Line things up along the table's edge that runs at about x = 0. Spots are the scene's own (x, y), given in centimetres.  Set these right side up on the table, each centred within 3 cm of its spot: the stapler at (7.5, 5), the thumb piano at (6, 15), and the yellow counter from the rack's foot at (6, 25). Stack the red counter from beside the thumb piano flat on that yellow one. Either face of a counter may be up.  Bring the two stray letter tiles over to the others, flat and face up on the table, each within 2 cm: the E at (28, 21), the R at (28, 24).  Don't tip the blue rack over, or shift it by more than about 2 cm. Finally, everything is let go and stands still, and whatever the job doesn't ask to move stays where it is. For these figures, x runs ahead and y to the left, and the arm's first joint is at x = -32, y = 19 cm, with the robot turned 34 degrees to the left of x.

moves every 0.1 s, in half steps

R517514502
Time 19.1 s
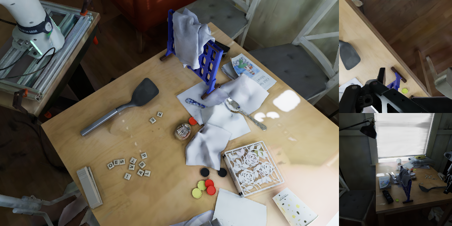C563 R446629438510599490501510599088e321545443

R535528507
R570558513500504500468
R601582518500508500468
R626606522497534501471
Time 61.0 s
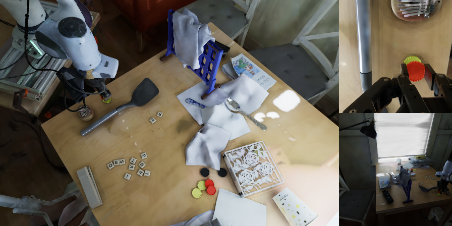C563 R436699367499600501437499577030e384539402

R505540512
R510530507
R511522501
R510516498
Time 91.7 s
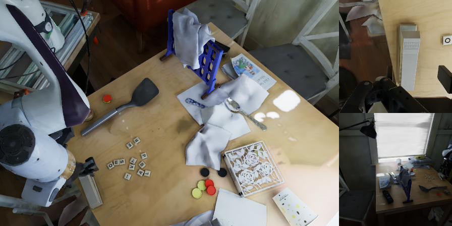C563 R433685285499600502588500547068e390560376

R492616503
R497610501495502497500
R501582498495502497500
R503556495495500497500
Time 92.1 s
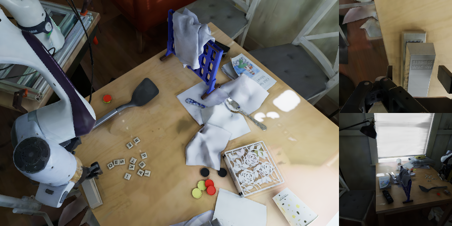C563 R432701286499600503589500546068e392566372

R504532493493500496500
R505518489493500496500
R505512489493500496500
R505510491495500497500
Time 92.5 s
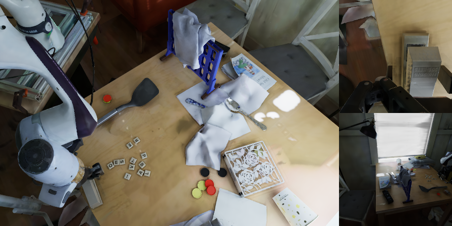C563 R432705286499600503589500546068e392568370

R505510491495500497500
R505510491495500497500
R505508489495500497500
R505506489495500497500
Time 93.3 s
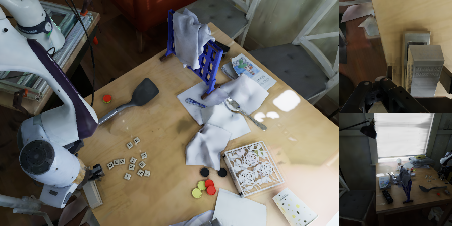C563 R432706285500600501589500546068e392569370

R502502496
hold
hold
hold
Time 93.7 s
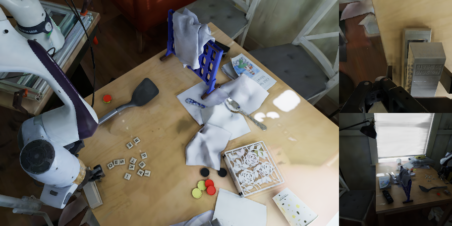C563 R433706284500600500589500546068e392570370

R498498504
R498498504
R498498504
R498498504
R498498504
R498498504
R498500504500500500460
R498502504499500502460
R498502504499500502460
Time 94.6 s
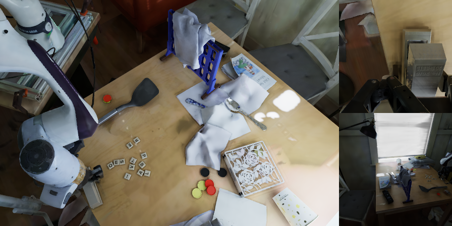C563 R433706285501600500589499546050e392570370

R499500502499500502460
R498496504499500502460
R497498505499500502463
R497498505499500502463
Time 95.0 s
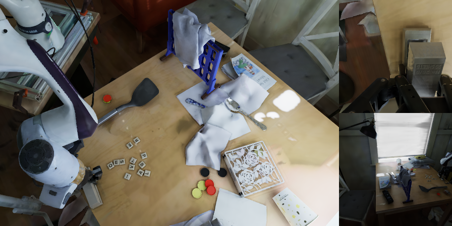C563 R433706284501600500589499546037e392569370

R497498505499500502463
R497482505
R497468505
R497444505
R498420504
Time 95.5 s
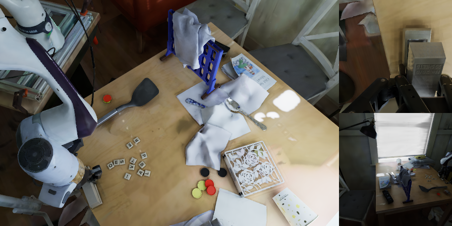C563 R432704284501600500589500546037e392568370

R499426502
R497440505
R495460509
R495476511
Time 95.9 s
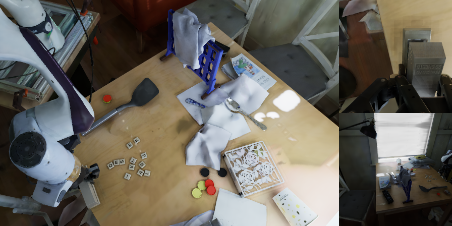C563 R433698284501600498589500546037e391565373

R495482511
R496484507
R499486502
R500490500
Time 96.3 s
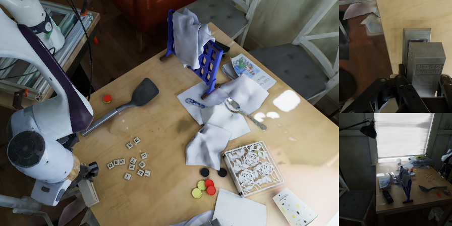C563 R432696285500600500589500546037e391563373

R500494500
R500500500
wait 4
R500502496
R500502496
hold
hold
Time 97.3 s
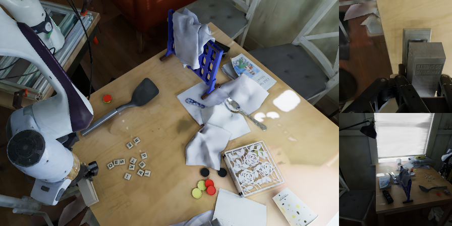C563 R432696285500600500589500546037e391563374

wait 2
R497500519
R493500539
R483500581500498500490
R474494617
R461488651498496499490
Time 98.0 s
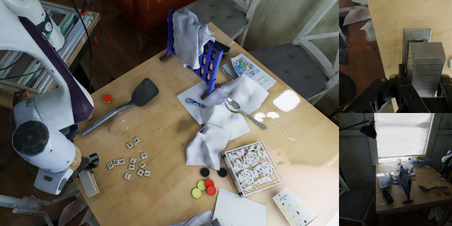C563 R430698295499600501588500547037e390559377

R449484674497494496490
R430478682497492496490
R413476683497492496490
R391478665496492498490
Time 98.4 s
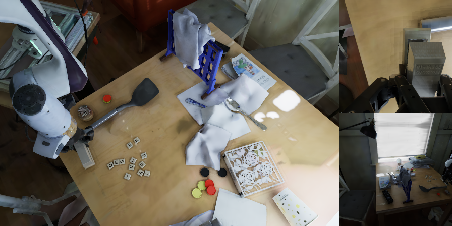C563 R422698318499600502587500549037e386548388

R375480647495490497490
R378496615496492495490
R389512589496492495490
R426526557496494495490
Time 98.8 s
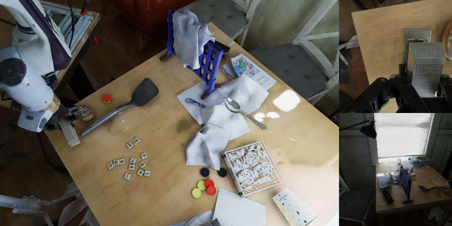C563 R405699336499600502586500550037e380542396

R458534530495494497490
R484530510495494497490
R496528498495494497490
R499526493495496497490
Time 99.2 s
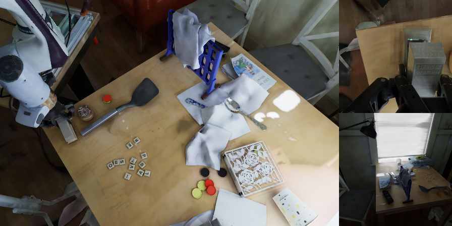C563 R402703339499600502586500551037e379542395

R499524493496496498490
R499518493
R500514491
R501510489
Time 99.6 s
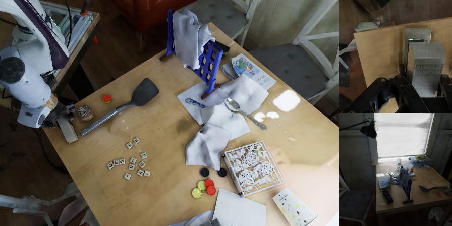C563 R402705340499600502586500551037e380543393

R502508487496496498490
R502508487496496498490
R502508487496496498490
R501508489
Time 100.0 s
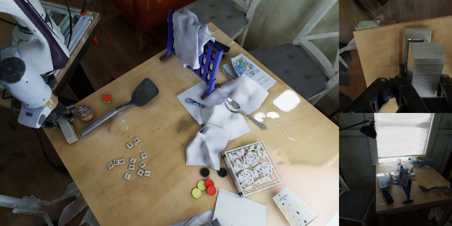C563 R402705339499600501586500551037e380543392

R500506491
R499504493
R500500496
hold
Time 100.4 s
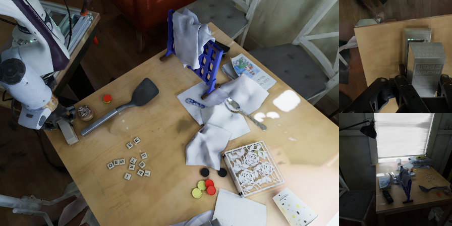C563 R402706338500600500585500552037e380544391

hold
hold
hold
R499498502501502498528
R499498502501502498528
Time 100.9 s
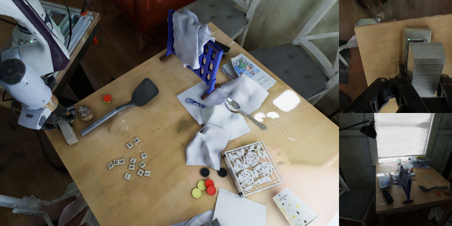C563 R402706338500600500585500552041e380544391

R499498502501500498527
R501498503501500498519
R499492511500500500510
R496488516
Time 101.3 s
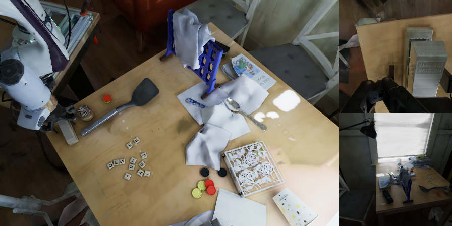C563 R401706337500600500585500553065e380544392

R485468533
R475448550
R457412579
R443384603
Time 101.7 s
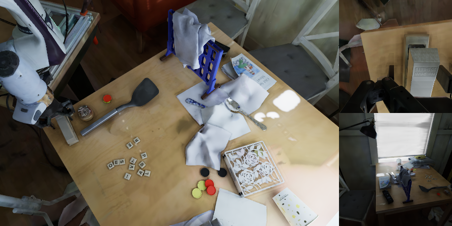C563 R399700341500600499585500553065e377540399

R458360613
R478346617
R501364599
R516386582
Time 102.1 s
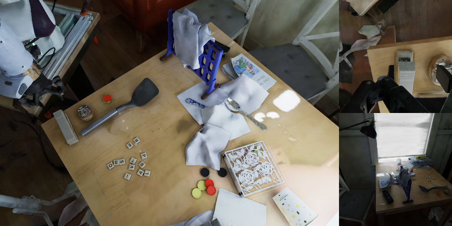C563 R396681352500600499585501553065e370531425

R514428561
R509462545
R503488533504506500500
R502500528505506498500
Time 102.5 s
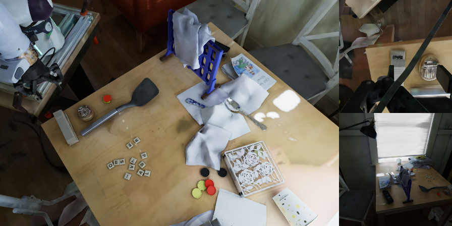C563 R397674356500600497584501554065e366531439

R503504524505506498500
R504504522504506500500
R502502519
R503500513
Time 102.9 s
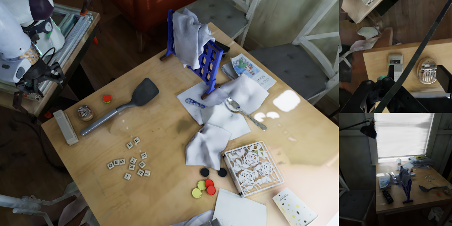C563 R398675358500600499585500553065e366531439

R501498507
hold
hold
hold
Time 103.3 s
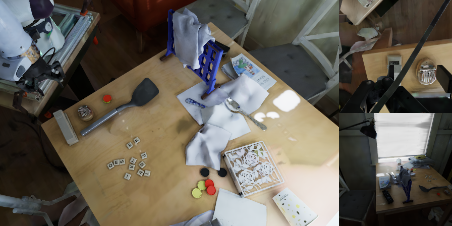C563 R398674359500600499585500552065e365531440

hold
hold
hold
hold
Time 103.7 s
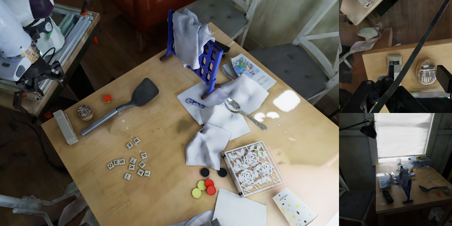C563 R398674359500600499585500552065e365531440

hold
hold
hold
hold
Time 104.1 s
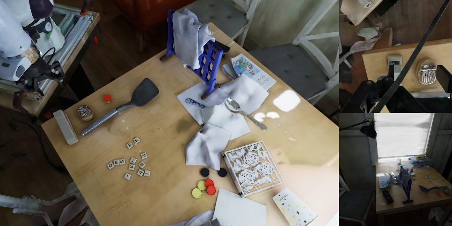C563 R398674359500600499586500552065e365531440

hold
hold
hold
hold
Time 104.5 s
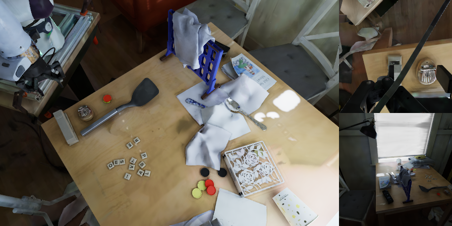C563 R398674359500600499586500552065e365531440

done
